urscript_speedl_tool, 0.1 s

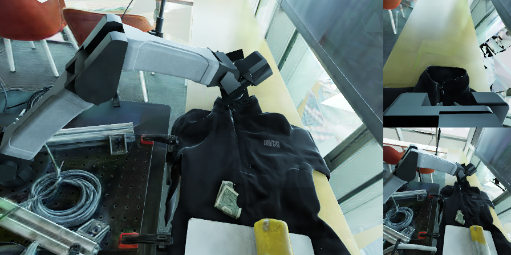R 206 440 508, 30 62 72, 90 -44 0, 23. Camera 538, 9 74 66, 99 -13 0

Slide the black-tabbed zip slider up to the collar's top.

speedl(in_tool([0.007, -0.006, 0.010, 0.03, 0.03, -0.01]), a=5)
rq_move(176)
